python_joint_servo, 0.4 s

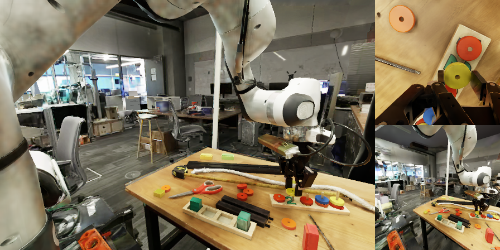R joints -5 46 -4 -96 3 141 20, 664 -95 58, -3 0 -100, 50 86 -1, 35. Camera 65 -299 395, 62 76 -21, 77 -64 -3
arm.servo_j([-0.087, 0.803, -0.063, -1.670, 0.060, 2.460, 0.346])
arm.gripper.move(0.035)

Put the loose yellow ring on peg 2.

arm.servo_j([-0.088, 0.810, -0.061, -1.675, 0.062, 2.494, 0.344])
arm.gripper.move(0.000)
